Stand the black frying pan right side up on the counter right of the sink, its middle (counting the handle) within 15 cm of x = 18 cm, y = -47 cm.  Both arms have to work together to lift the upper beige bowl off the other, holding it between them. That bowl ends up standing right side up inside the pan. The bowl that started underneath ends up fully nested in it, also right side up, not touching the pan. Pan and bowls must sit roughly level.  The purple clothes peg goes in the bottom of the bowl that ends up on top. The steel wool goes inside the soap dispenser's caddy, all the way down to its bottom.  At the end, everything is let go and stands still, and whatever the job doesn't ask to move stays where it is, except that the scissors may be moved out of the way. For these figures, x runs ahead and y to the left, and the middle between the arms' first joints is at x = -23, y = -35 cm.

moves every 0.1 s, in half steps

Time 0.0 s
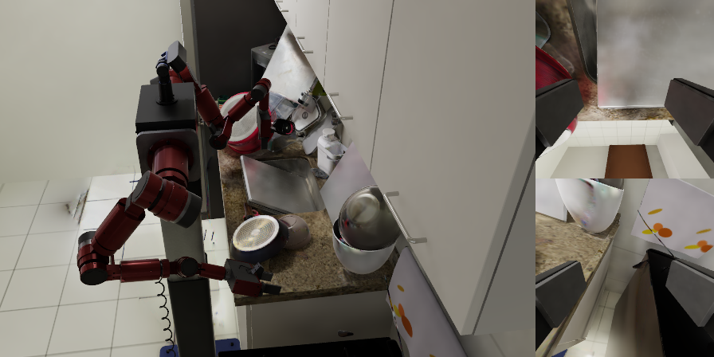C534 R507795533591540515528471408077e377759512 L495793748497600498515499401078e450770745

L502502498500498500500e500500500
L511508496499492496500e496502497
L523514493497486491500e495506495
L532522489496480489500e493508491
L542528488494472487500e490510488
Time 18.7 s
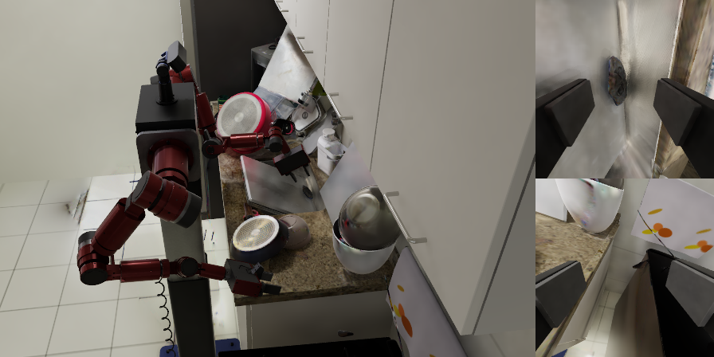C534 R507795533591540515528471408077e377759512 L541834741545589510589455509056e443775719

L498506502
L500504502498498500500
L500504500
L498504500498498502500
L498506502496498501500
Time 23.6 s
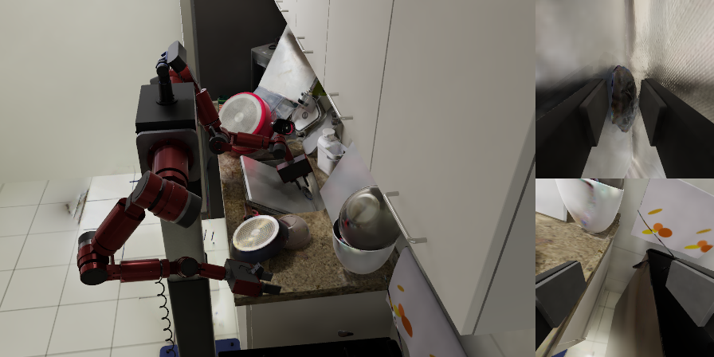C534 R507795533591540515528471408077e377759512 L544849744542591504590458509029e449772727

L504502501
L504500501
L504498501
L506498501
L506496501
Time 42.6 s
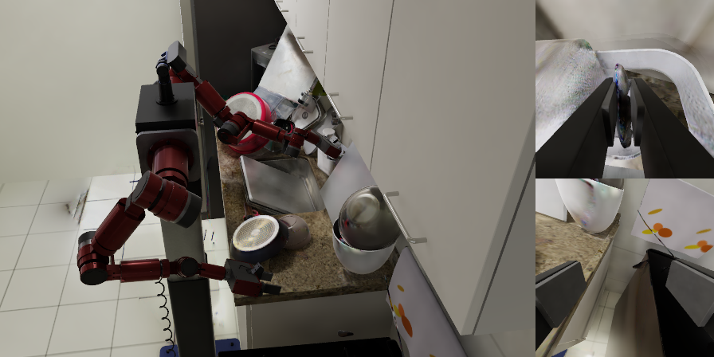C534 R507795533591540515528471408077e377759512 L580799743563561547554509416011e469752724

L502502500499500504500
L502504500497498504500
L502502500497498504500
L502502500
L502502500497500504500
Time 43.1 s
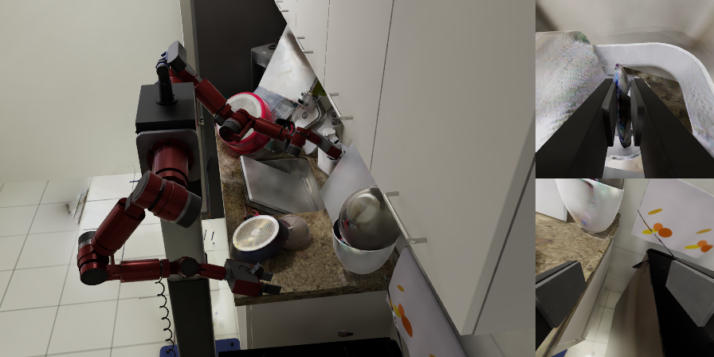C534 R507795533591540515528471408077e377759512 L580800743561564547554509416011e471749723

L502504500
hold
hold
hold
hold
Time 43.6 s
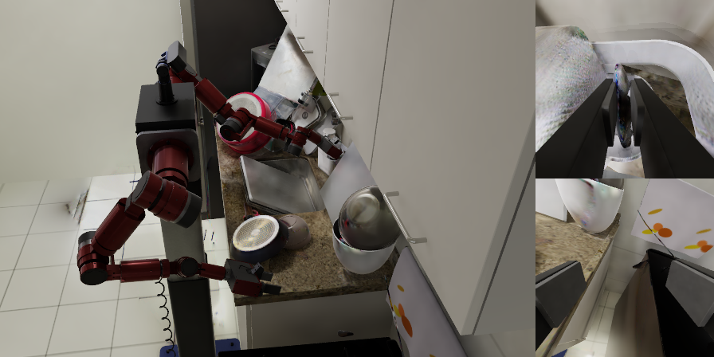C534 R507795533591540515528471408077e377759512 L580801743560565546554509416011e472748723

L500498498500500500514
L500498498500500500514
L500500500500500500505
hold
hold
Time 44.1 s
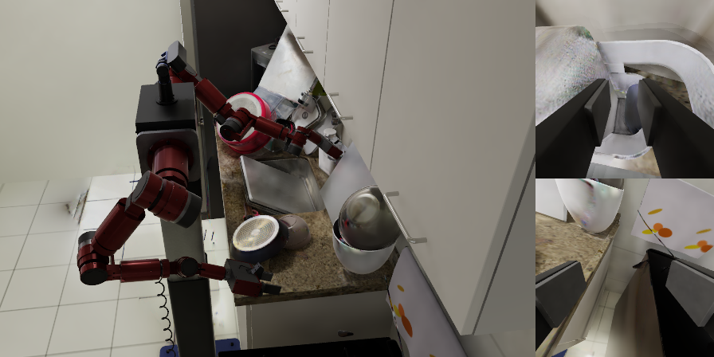C534 R507795533591540515528471408077e377759512 L581801743560565546554509416025e472747723

hold
hold
hold
L496488497
L493478495
L489478490
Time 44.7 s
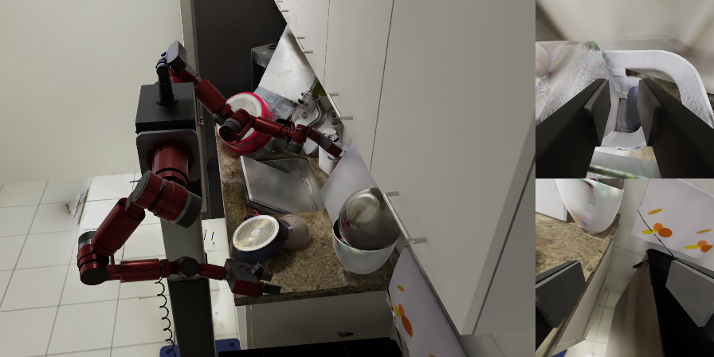C534 R507795533591540515528471408077e377759512 L580797742560565547554510417025e471749723

L489480490
L487482492
L483482493
L481484491
L481484491
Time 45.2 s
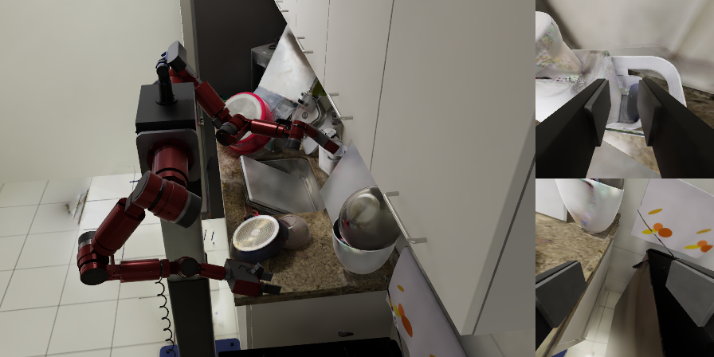C534 R507795533591540515528471408077e377759512 L575792740560565547554510417025e467754721

L481484491
L483488493500500500529
L486494496500500500529
L488496496500500500514
L488496496
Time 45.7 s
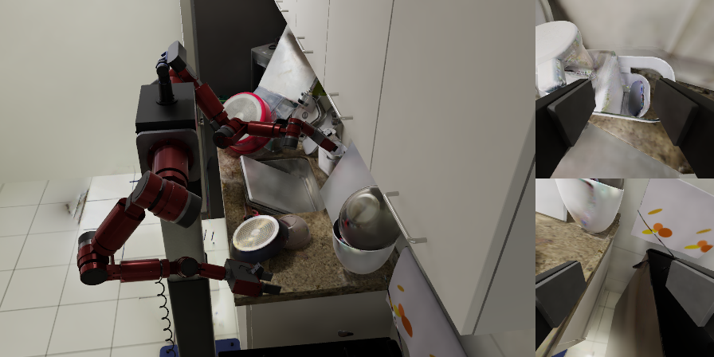C534 R507795533591540515528471408077e377759512 L571789739560565547554510417054e465758720

L488496496
L490496497
L492496497
L492496497
L492498497
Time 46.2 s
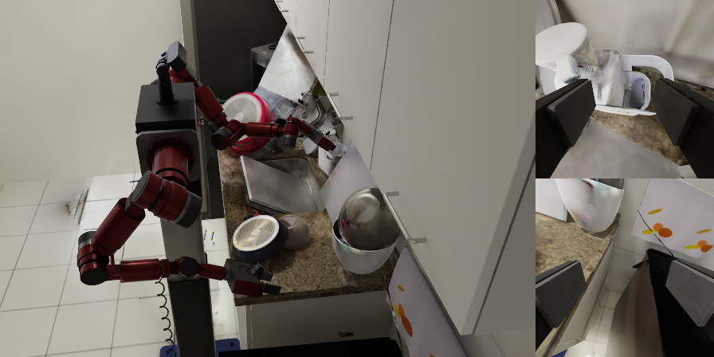C534 R507795533591540515528471408077e377759512 L569788739560565547554510417054e463760720

L494498497
L494498499
L494498499
L494500497
L496498497
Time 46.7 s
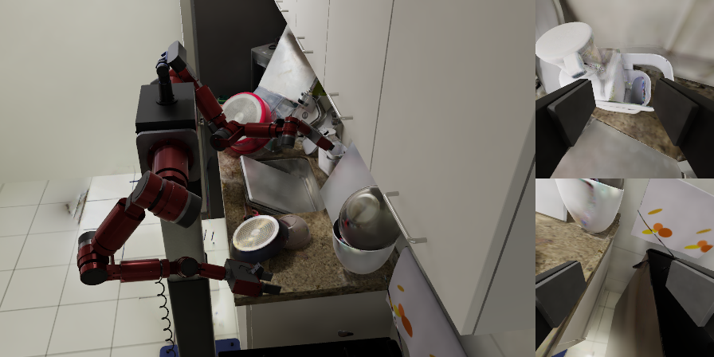C534 R507795533591540515528471408077e377759512 L568787739560565547554510417054e462761719

L496498499
L496498499
L496500497
L496498497
L496498499
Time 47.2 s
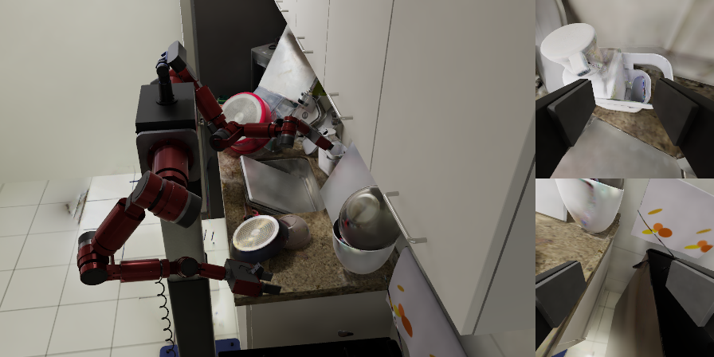C534 R507795533591540515528471408077e377759512 L567786738560565547554510417054e462761719

L496498499
L494500497
L494500497
hold
hold
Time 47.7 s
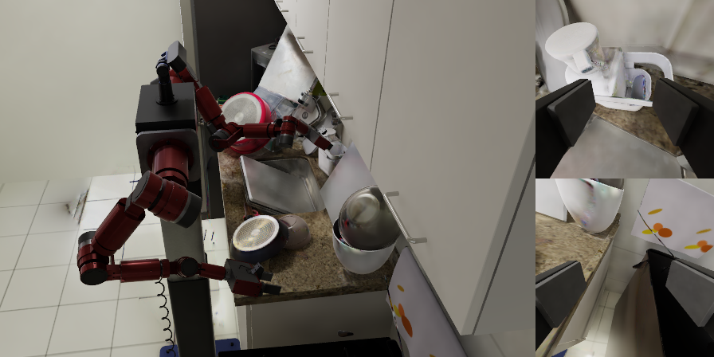C534 R507795533591540515528471408077e377759512 L566786738560565547554510417054e461762719

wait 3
L498502498500502502500e500500500
L494510487499508506500e497506504
L488520472501518510500e490514511
L482530459500528514500e484520516
L472540443499538518500e477526517
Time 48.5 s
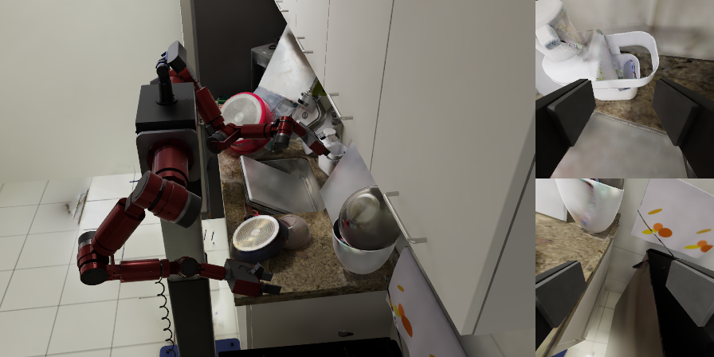C534 R507795533591540515528471408077e377759512 L563791730561571536538514409054e458765721

L461548425501548520500e473530520
L449554409501556522500e468534524
L433556393500564524500e466534525
L415556380499572522500e462534525
L396556371499578522500e456536526
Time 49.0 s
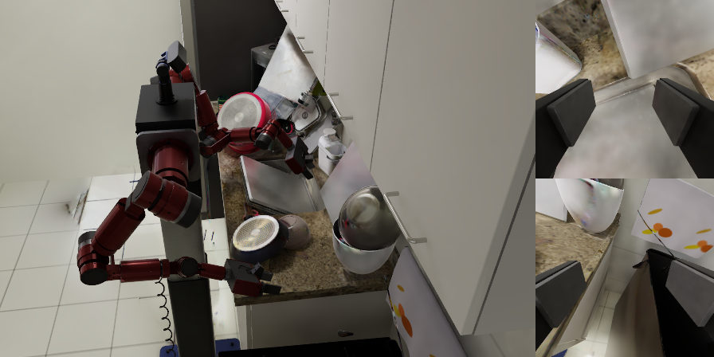C534 R507795533591540515528471408077e377759512 L545805701555583499476516404054e449774727

L376552368497582520500e456532526
L360542370493584517500e454530525
L346532378492582515500e456528524
L343520390490580513500e459524520
L344512408488574510500e461520518
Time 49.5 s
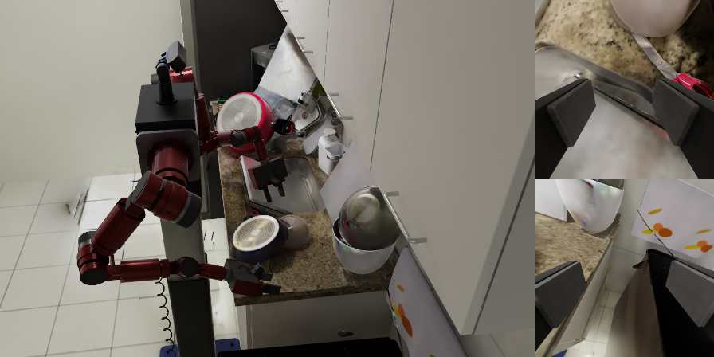C534 R507795533591540515528471408077e377759512 L506813668527588460414503449054e439781732

L357504426487564508500e463516517
L377498445487552506500e470512514
L407494462489538504500e478510511
L446496480493522503500e487504506
L481498493498508500500e496502501
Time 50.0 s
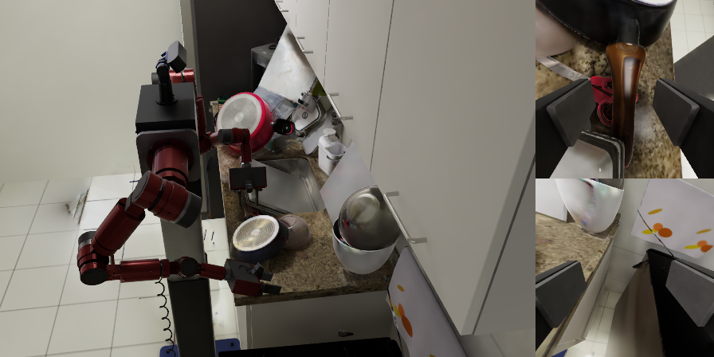C534 R507795533591540515528471408077e377759512 L482812657506584446402496483054e432783735

L496500499
hold
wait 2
L500512498499498490500
L500524498497496481500
L494522499498496486500e439520487
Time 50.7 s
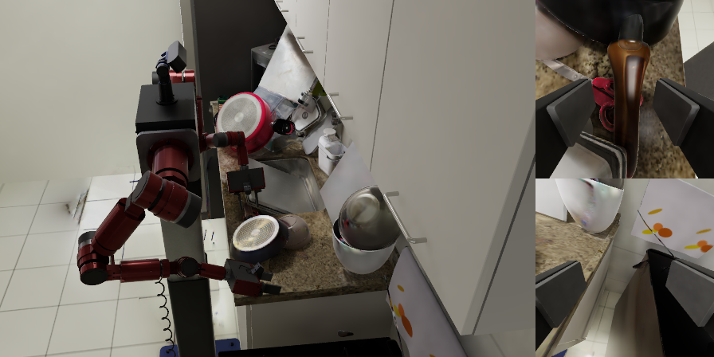C534 R507795533591540515528471408077e377759512 L482815657515583446402505481054e427785736

L494524499500496488500e437518474
L495524491496496487500
L493526495498498490500
L494528497e458508482
L496530497e464506472
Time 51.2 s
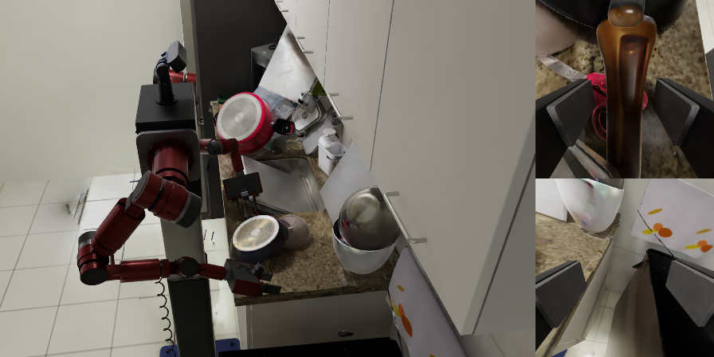C534 R507795533591540515528471408077e377759512 L482822656523580445403514480054e414788732

L497516495498498500460
L498504500500498500460
L500500500500500500462
L500500500500500500465
L500500500500500500465
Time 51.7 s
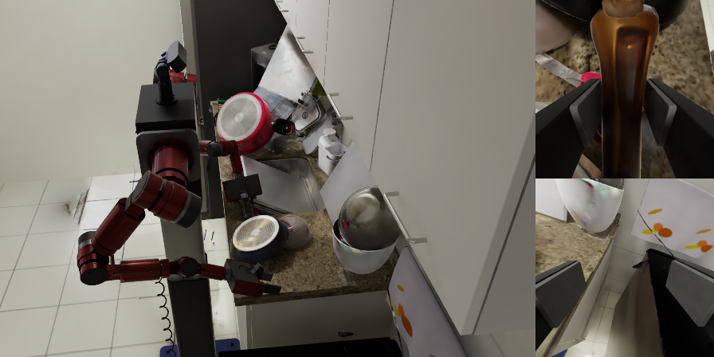C534 R507795533591540515528471408077e377759512 L482823656524580445403514479036e412789730

L500500500500500502465
L490500497500492502490
L481500493500486500490
L473500490498486500490
L473498490498486502490e438498452
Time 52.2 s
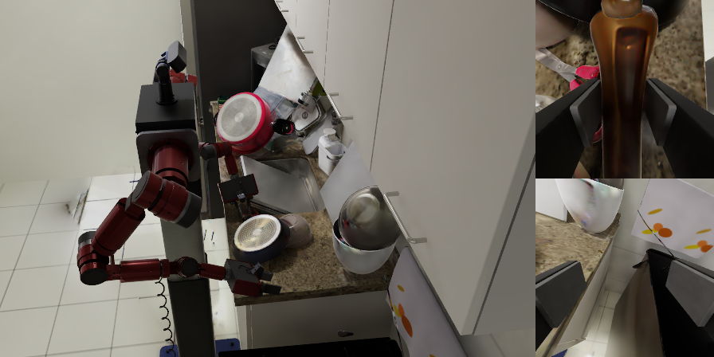C534 R507795533591540515528471408077e377759512 L478823655529580447406514470036e406789727

L481488493496496512490e475498450
L489476492491504521490
L503476496492502515490
L505476497490504511490
L501472496488506514490e525496479
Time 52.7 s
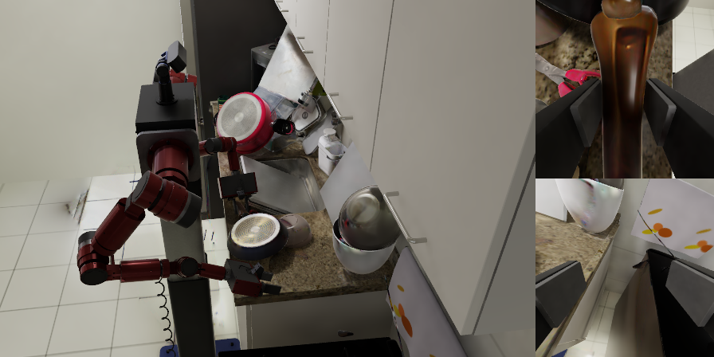C534 R507795533591540515528471408077e377759512 L475818654515580441404497471036e407788721

L504470499488504514490e524494475
L505468495484502514490
L505468497482504511490
L504468499482504511490
L504476501487502508490
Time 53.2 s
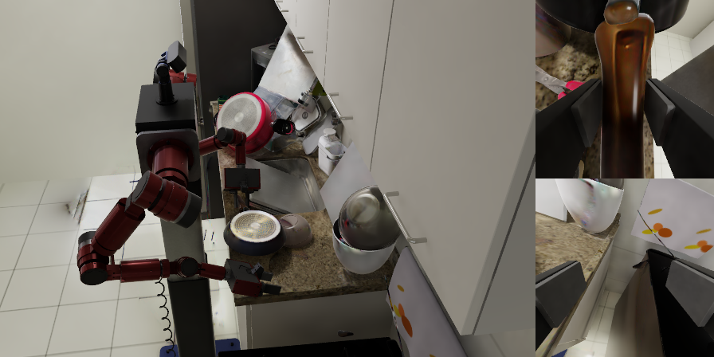C534 R507795533591540515528471408077e377759512 L475811653504571430405481476035e413787718

L506476499485500504490
L507472497481502505490
L508470499481502505490
L508476499485500504490
L508476499483500504490
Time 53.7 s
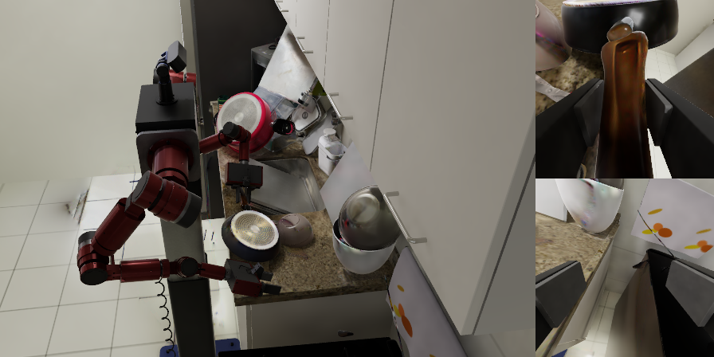C534 R507795533591540515528471408077e377759512 L477804653500560420406472480033e415787719

L509472497479500503490
L510470499479500505490
L506476499483500504490
L508476499486500502490
L510472498483500504490
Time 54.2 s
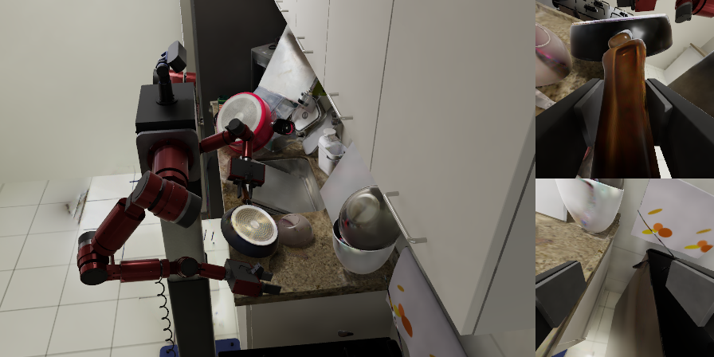C534 R507795533591540515528471408077e377759512 L479798652498545411408465484033e416786719

L512470498484500502490
L510470498484500502490
L508476499488500502490
L510478498490500501490
L513474496488498502490
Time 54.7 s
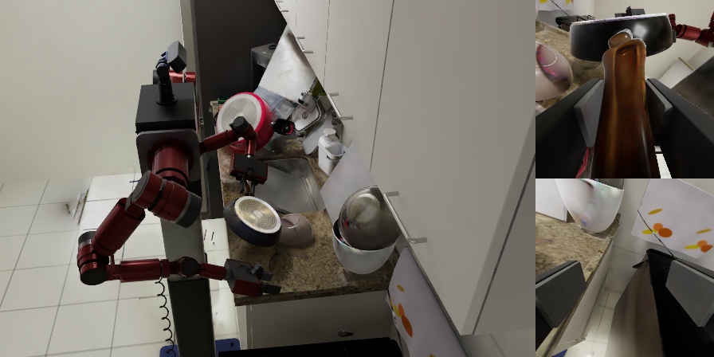C534 R507795533591540515528471408077e377759512 L481791652497534406409460488033e419786718

L512470498486498502490
L512470498488500500490
L512472498488500500490
L513472496488498502490
L509482497492498501490
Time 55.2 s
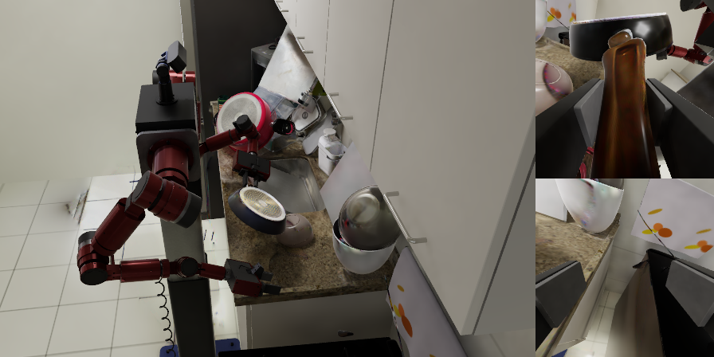C534 R507795533591540515528471408077e377759512 L484785651498524403410457491033e421785717

L502494498
hold
hold
hold
hold
hold
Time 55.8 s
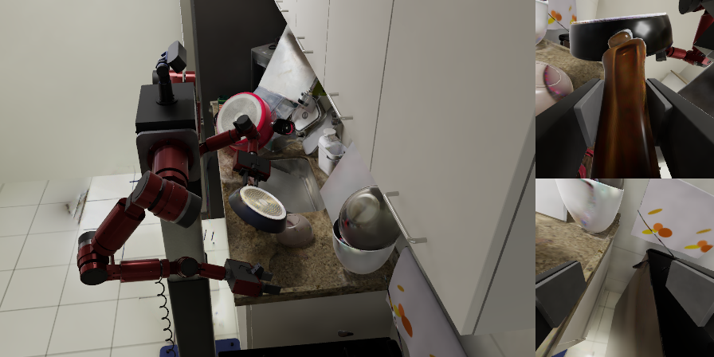C534 R507795533591540515528471408077e377759512 L484784651498523403410457491033e421785717

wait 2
L502496500e503500505
L509490497497498508490e506500511
L517480492493494517490e511500522
L522474489490492527490e513502532
L526470490487490534490e516500541
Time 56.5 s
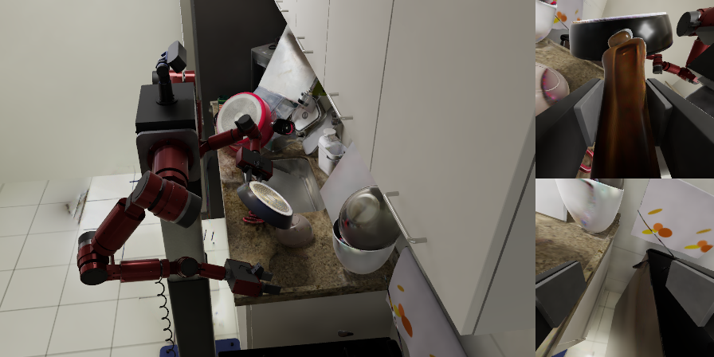C534 R507795533591540515528471408077e377759512 L489779649501515401419442490033e423785722

L530468490484488540490e518500545
L533468493483488544490e519498549
L535468497485488548490e523494552
L536472501484490552490e523492552
L538478504482490552490e523490552
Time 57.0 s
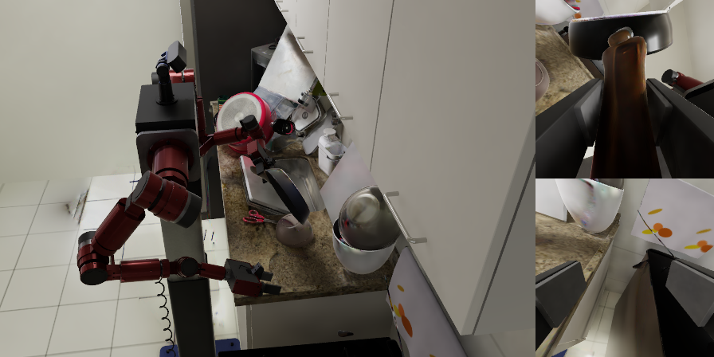C534 R507795533591540515528471408077e377759512 L498770648509500400455411496033e428784735

L539484508484488550490e519490549
L535490511487490547490e516488543
L531494511488492539490e515490535
L525498510492494527490e512490526
L515500506496498516490e508494515
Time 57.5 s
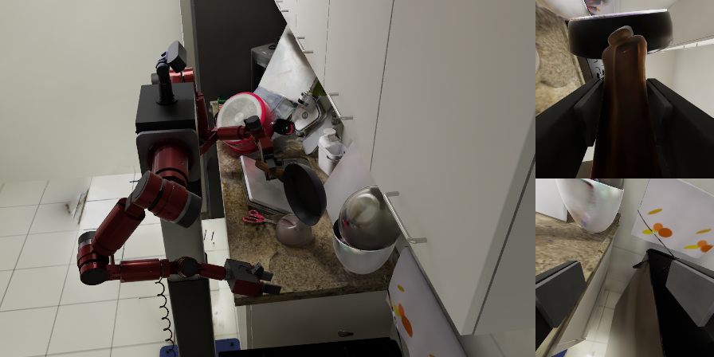C534 R507795533591540515528471408077e377759512 L507767650518494402490401505033e432782744

L506500503e503498505
hold
hold
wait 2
R502508512504500503500e504506503
R507528550511498506500e519522507
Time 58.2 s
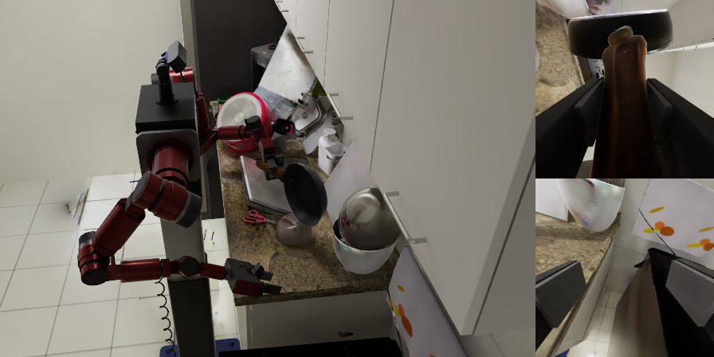C534 R508797536590541516528474408077e378761513 L507767650518493402491401505033e432781744

R512548599521496511500e536540515
R513560641526492516500e555554522
R512560678526488518500e571564529
R507554699524486518500e585566537
R502540706518484515500e595562540
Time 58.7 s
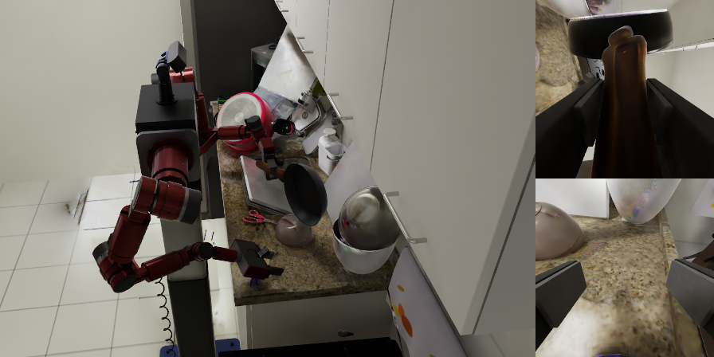C534 R509813579580550533538500408077e395774520 L507767650518493402491401505033e432781744

R493528695508484511500e601554543
R491516672503484505500e599542543
R491508644498486500500e589532540
R492504608495490495500e578522534
R495498576495492493500e559512525
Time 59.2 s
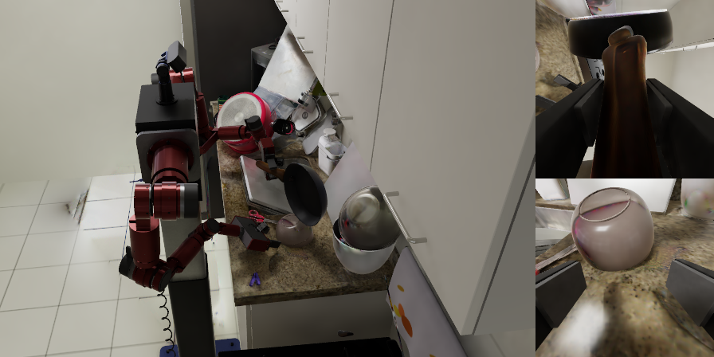C534 R506817616575552541548501412077e416783529 L507767650518493402491401505033e432781744

R498498542497494495500e534506515
R502498516e513502506
hold
hold
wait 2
R506510503
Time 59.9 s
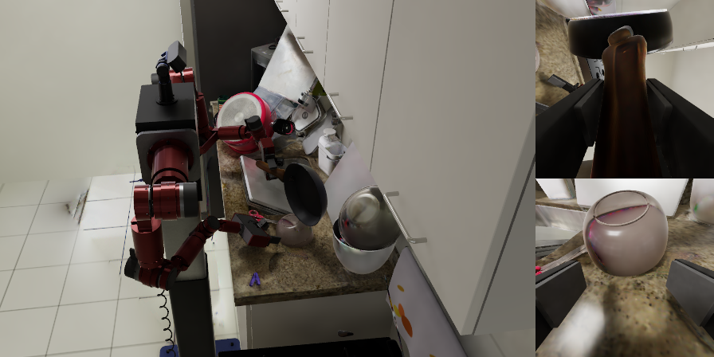C534 R506817620574552542549500413077e420784531 L507767650518493402491401505033e432781744

R511518508
R515520508
R517520507
R519518507
R513512506
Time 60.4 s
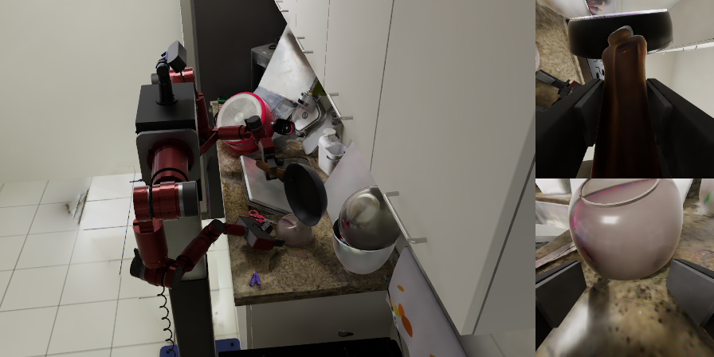C534 R510823622574552542549500413077e424785533 L507767650518493402491401505033e432781744

R513504506
R515500506
R519500505
R522500503
R524498500
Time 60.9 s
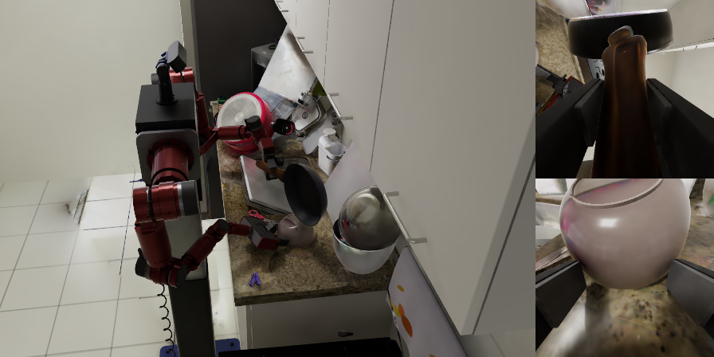C534 R515823623574552542549500413077e428785534 L507767650518493402491401505033e432781744

R526498500
R528500500
R528500500
R518498499
R516498500
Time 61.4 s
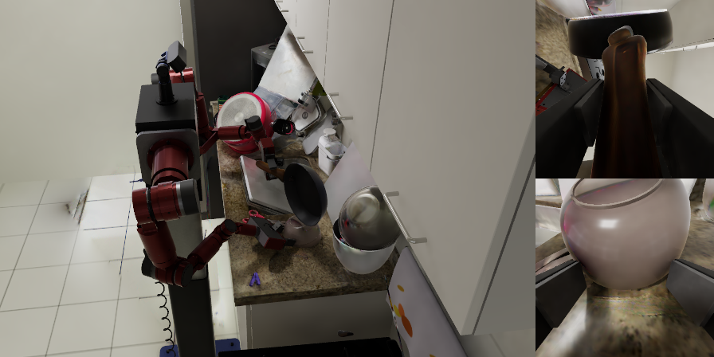C534 R521823623574552542549500413077e432785535 L507767650518493402491401505033e432781744

R518500501
R518498501
R516498498
R516500498
R514500500
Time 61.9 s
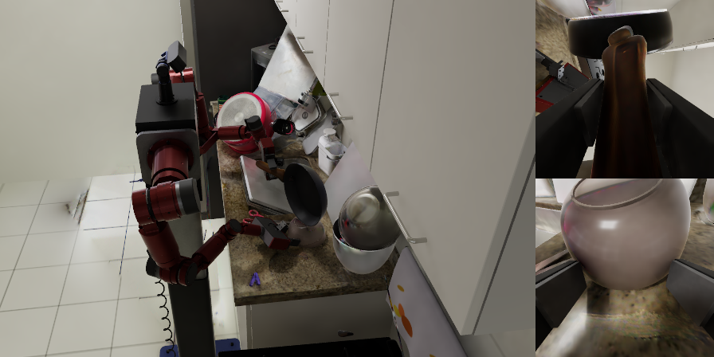C534 R525823623574552542549500413077e435785536 L507767650518493402491401505033e432781744

R512500500
R512500500
R512500500
R510498499
R508498499
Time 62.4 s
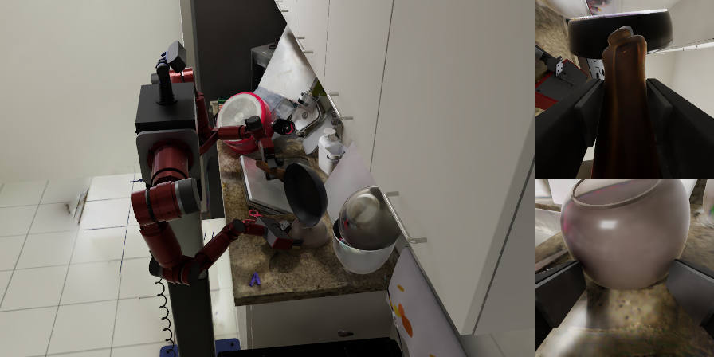C534 R528823623574552542549500413077e438785536 L507767650518493402491401505033e432781744

R508500499
R508500501
R506500501
R504500501
R506500499
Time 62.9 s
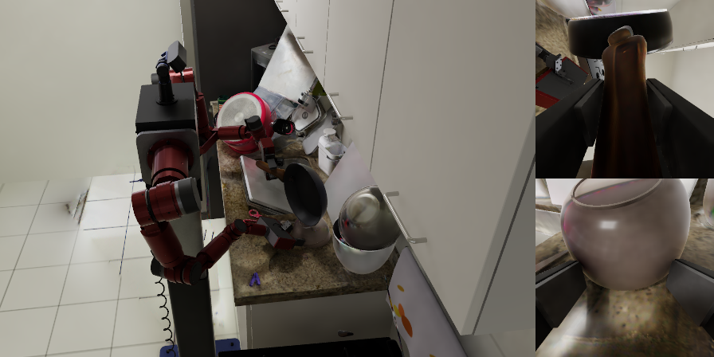C534 R529823623574552542549500413077e439785537 L507767650518493402491401505033e432781744

R506500499
R504500499
R504500501
R506500501
R506500499
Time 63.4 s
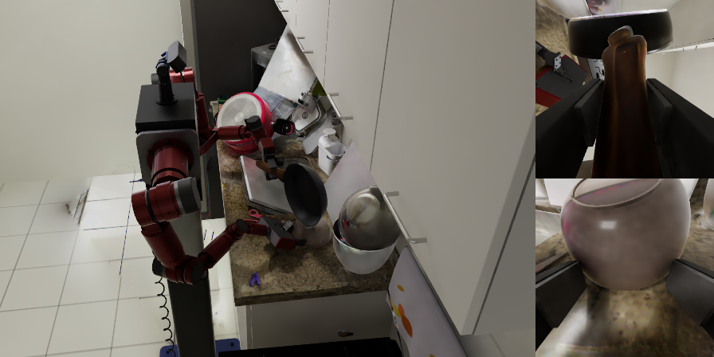C534 R531823623574552542549500413077e440785537 L507767650518493402491401505033e432781744

R504500499
R504500499
R506500499
R506500499
R504500501
